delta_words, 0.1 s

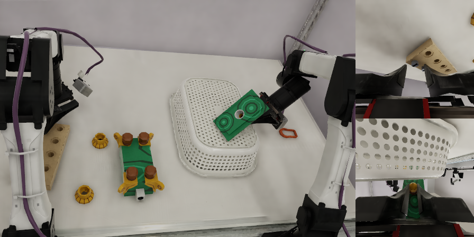R 316 614 627, -65 69 -33, 45 0 -89, 22. L -241 691 586, 0 100 -3, 71 -2 -70, 53. Camera 731, 14 71 69, 98 -19 0

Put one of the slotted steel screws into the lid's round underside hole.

R right 0 close 22 L right 2 up 2 away 3 tipaway 1 close 1
